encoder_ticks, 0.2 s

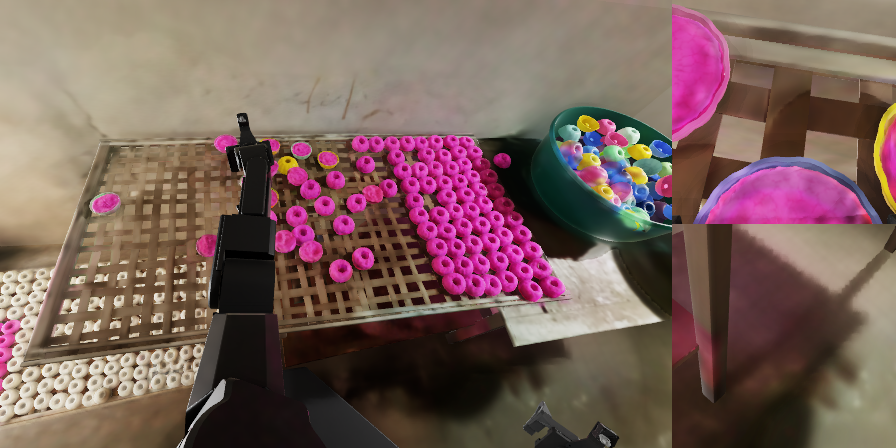R joints 9 11 -2 -103 0 -2 35, 515 -286 -17, 85 -12 -51, -4 -98 18, 99. L joints 34 -32 27 45 9 16 -43, 581 711 25, 40 60 -69, 83 -55 1, 70. Torso joints 107. Base. Camera 196 217 681, 48 22 -85, 59 -79 13
2155,2168,2026,876,2044,2025,2452,99,2432,1680,2350,2557,2152,2233,1556,70,107,0,0,2048

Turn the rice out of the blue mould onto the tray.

2155,2168,2026,876,2044,2025,2452,99,2433,1681,2349,2554,2152,2234,1553,70,107,0,0,2048
